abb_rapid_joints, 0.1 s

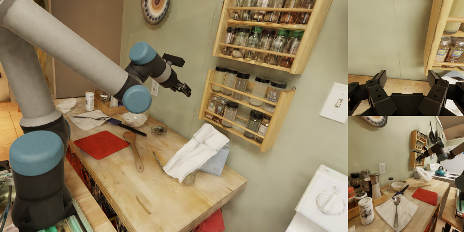R joints -204 -102 135 -178 -66 -16, 536 18 314, 85 7 -52, 8 -100 0, 70. Camera -90 -532 534, 69 62 -38, 71 -68 17
MoveAbsJ [-203.8,-102.1,134.8,-177.8,-66.4,-15.7], vmax, fine, tool0;
g_MoveTo 70.0;

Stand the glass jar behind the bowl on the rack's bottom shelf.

MoveAbsJ [-191.6,-96.3,135.2,-184.6,-75.4,-9.9], vmax, fine, tool0;
g_MoveTo 70.2;
